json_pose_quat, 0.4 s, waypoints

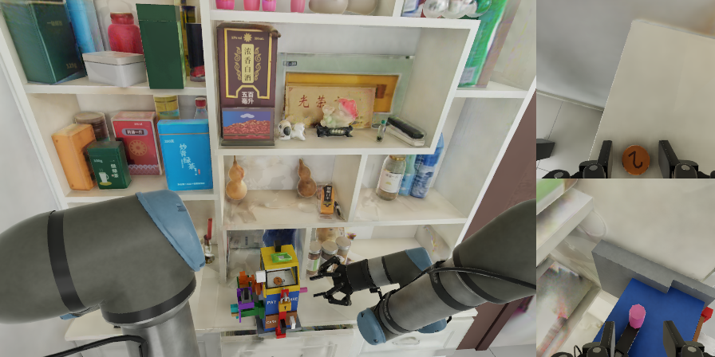R 476 -108 111, 25 77 -58, -86 -9 -50, 44. L 475 478 17, -11 40 -91, 96 27 0, 42. Camera -95 108 817, 86 -9 -50, -8 -100 3
{"right": {"position": [0.476, -0.108, 0.111], "rotation": [0.438, -0.727, 0.511, 0.134], "gripper": 0.044}, "left": {"position": [0.475, 0.478, 0.017], "rotation": [0.170, -0.588, -0.780, -0.129], "gripper": 0.042}}

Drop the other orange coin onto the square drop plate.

{"left": {"position": [0.475, 0.479, 0.015], "rotation": [0.171, -0.588, -0.780, -0.128]}}
